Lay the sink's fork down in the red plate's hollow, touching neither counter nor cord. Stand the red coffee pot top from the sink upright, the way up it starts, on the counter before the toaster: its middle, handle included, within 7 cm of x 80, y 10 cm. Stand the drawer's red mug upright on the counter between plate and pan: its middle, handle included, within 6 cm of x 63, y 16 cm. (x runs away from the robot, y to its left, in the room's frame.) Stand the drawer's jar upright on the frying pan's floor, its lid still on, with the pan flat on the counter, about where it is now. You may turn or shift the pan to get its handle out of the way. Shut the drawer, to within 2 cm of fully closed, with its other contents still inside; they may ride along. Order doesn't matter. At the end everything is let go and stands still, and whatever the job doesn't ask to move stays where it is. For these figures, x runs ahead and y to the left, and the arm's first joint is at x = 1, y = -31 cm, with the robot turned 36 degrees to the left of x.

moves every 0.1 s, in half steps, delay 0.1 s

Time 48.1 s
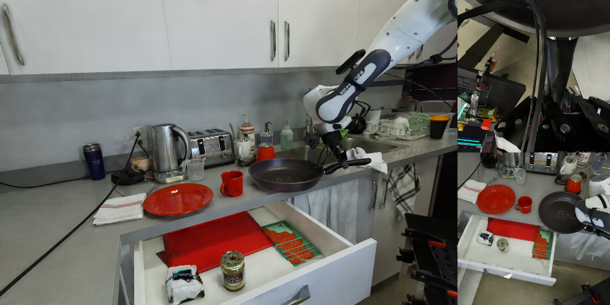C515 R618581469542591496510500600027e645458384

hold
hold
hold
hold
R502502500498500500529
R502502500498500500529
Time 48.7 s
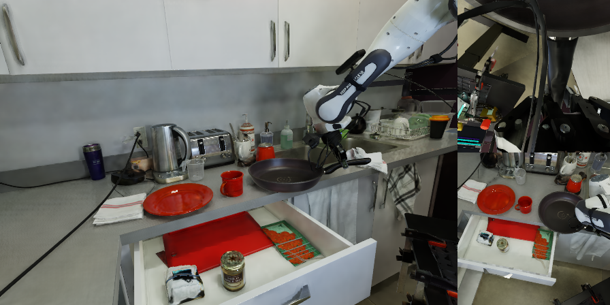C515 R618581469542591496510500600027e645458384

R502502500498500500529
R500502500498500500521
R502504498498500500512
hold
hold
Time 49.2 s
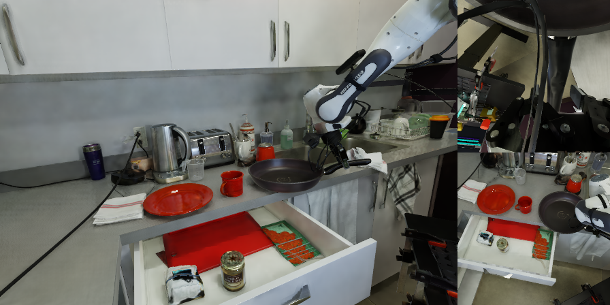C515 R618580469542591497510499600056e645458384

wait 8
R486478501
R474454505498496502500
R459436526488466509500
R448426544477434517500
R451444560471408523500
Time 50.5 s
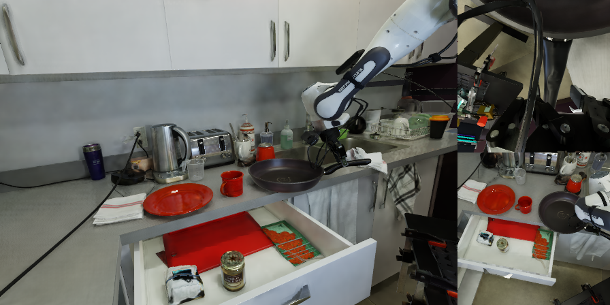C515 R615577471541591498501502600056e646458384

R461464568467394524500
R469486573471386525500
R468502579475382525500
R468512581479380523505
R464516582483378521505
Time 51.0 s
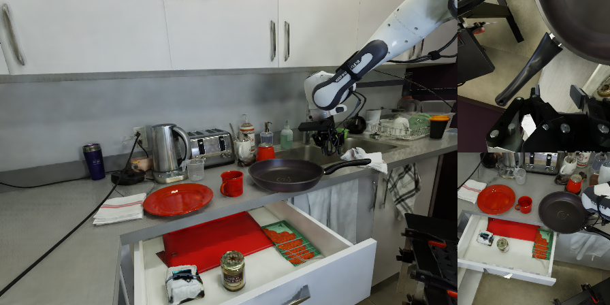C515 R609571483527596503436515576056e647458386

R462516584487376519505
R462516586491376518500
R462518586495374516500
R462518586499374514500
R462520586505374512500
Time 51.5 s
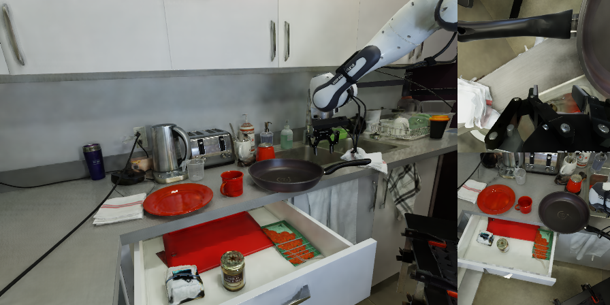C515 R605574496510599509401510505061e648461392

R462522586509374512500
R462524584514374509500
R462526584518374509500
R462526584524376507505
R462528586528376505505
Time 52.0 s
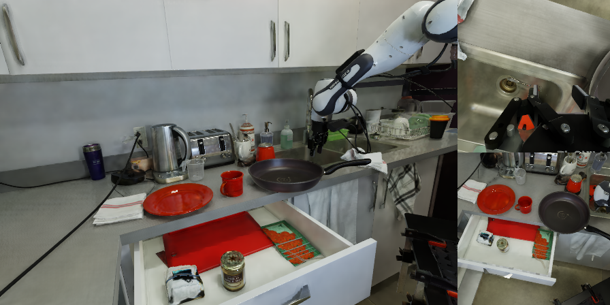C515 R601579509494599516427506432062e649465401

R464530584532378504506
R462532584536378502500
R460534586540380500500
R460536588542380500500
R457540594548382498500
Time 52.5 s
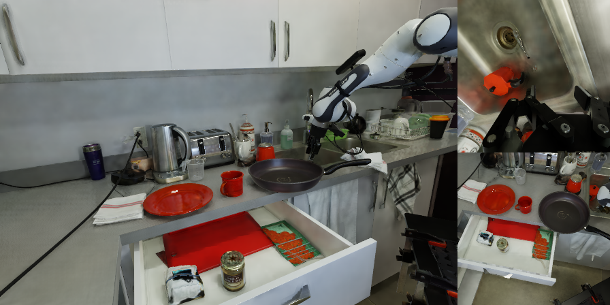C515 R597584520479595522489520403068e653471410

R455544600552384498500
R453554608554390497505
R450562616556396495505
R451566614548420496506
R451568612538440500500
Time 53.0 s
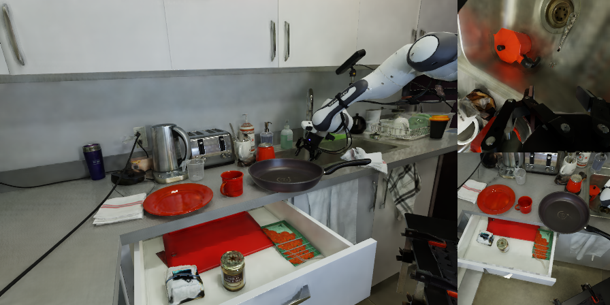C515 R592593534464589527556544430074e661485424

R455558594526464501500
R458544576518480503500
R467526553510490502500
R474510535508494500500
R477500523506496498500
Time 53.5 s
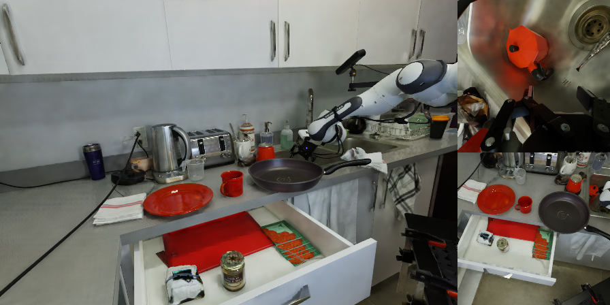C515 R587604548456585530571553453075e662503433

R479496513504496498500
R482498509
R484500507
R488504505
R492504504
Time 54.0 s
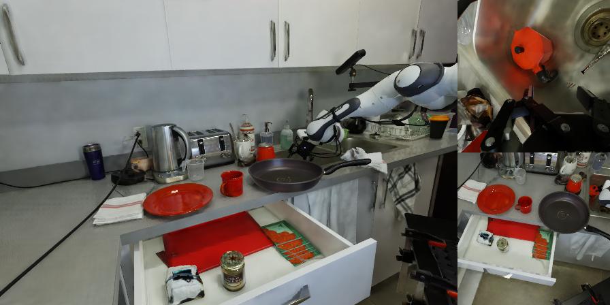C515 R585603550456584531571554455075e661505434

R498504502
hold
R504500500
R504500500
hold
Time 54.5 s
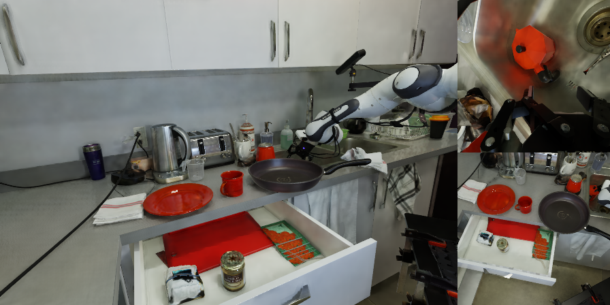C515 R584604550456584531572554456075e660507434

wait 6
R490516504498506506500
R481532511495512512500
R469552521495516516505
R459564530495520520505
R454564536497518518500
R454560540499516516500
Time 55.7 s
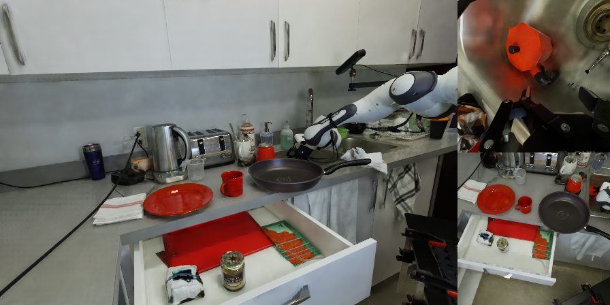C515 R582611551455584530568554451080e659513436

R460546538501512514500
R468536537502510510500
R474528535502510510500
R479524531500508508500
R481522527500508506500
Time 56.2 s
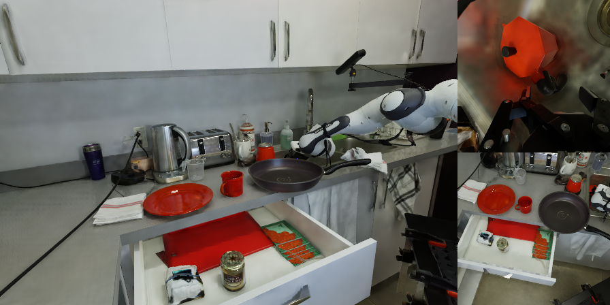C515 R576620554452582532565557450080e654525437

R483522525500506506500
R487516519500506506500
R491510516500506506500
R497504514500506504500
R500500510498506504500
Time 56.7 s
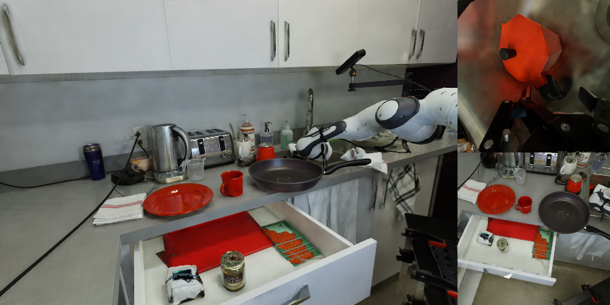C515 R573623556452582532564558449080e650532436

R500500510498506504500
R500500508498506504500
R500502506498504504500
hold
hold
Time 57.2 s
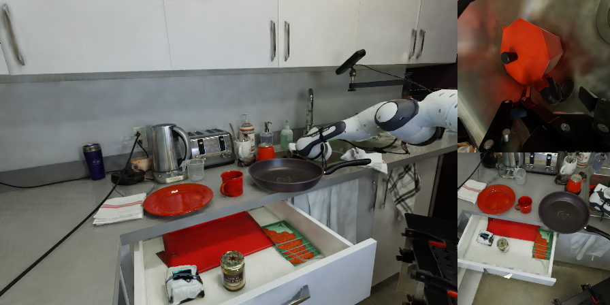C515 R574623558452581533563558448080e650533436

hold
hold
hold
hold
hold
R500498498500500500460
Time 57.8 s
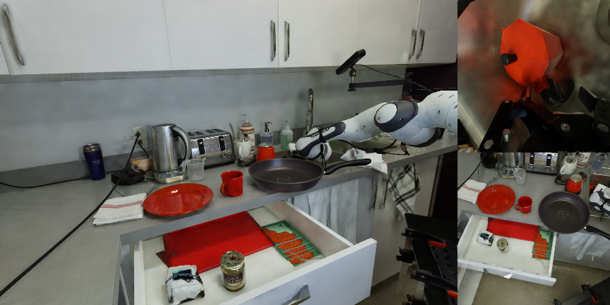C515 R573623558451581533562558448080e649534436

R500498498500500500460
R500498498500500500460
R500498498500500500460
R500498498500500500460
R502502496500500500460
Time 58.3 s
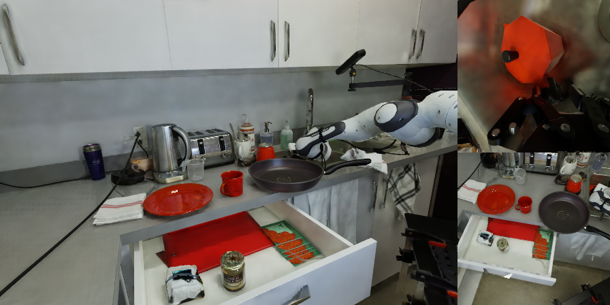C515 R573622558451581533562559448046e649534436

R506512494498500498461
R508516492498500498469
R510520492498500498471
R510520492498500498472
R510520492498500498472
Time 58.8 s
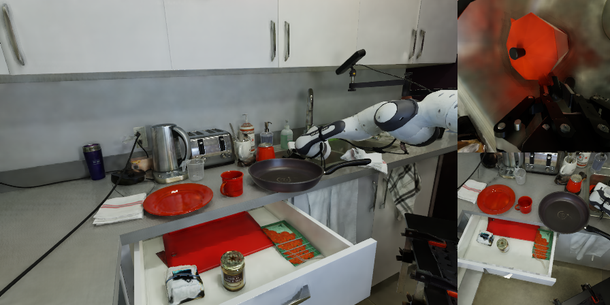C515 R572620559451580534561560448030e649533436

R510520492
R510520492
R510520492
R510520492
R526518493
R544518494
R562516497
R578518496
R500500500500500500475
R500500500500500500479
R502502500500500500482
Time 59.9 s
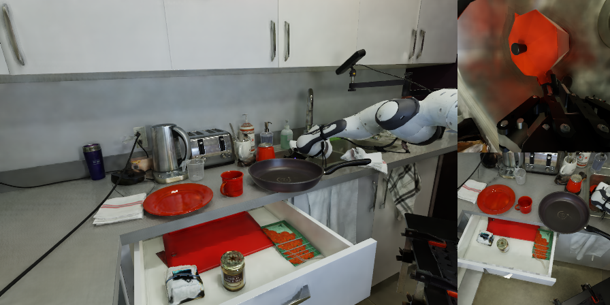C515 R574619560451580535560560447016e650533436

R504502500500500500487
R504504500500500500493
R504502500
R500496502
R498488504
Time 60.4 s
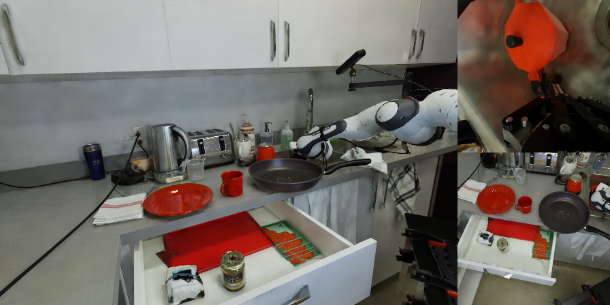C515 R575621559451580534561559447000e651533436

R496486506
R498486506
R498486506502500500540
R496488504502500500540
R496492502500500500540
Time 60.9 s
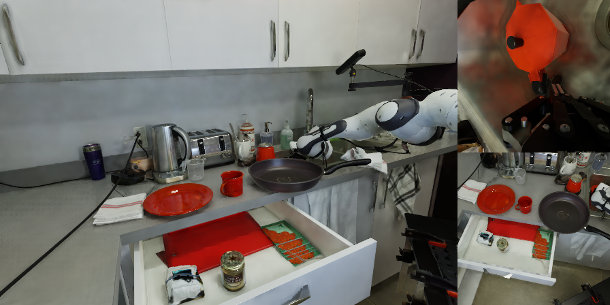C515 R575620560451580534560560447007e651533436

R496496500500500500540
R498500498500500500540
R498502498500500500540
R498502498500500500540
R498502498500500500532
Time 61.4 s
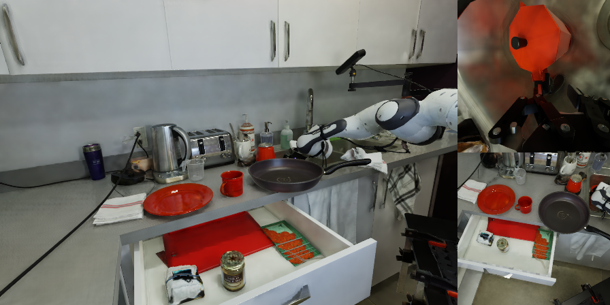C515 R575619560451580535560560447048e650533436

R498502498500500500523
R498502498500500500514
R500502498500500500505
hold
hold
